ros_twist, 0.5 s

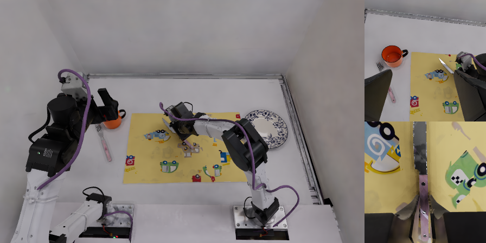R 359 15 21, 36 34 -87, 68 -74 0, 12. L 277 263 395, 95 -6 -31, 0 -99 17, 91. Camera -136 -9 965, 52 2 -85, 1 -100 -1

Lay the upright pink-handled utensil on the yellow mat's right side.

right_twist: {linear: {x: -0.001, y: 0.000, z: 0.001}, angular: {x: -0.01, y: 0.01, z: 0.01}}
right_gripper: {position: 0.000}
left_twist: {linear: {x: 0.000, y: 0.000, z: 0.000}, angular: {x: 0.00, y: 0.00, z: 0.00}}
left_gripper: {position: 0.091}
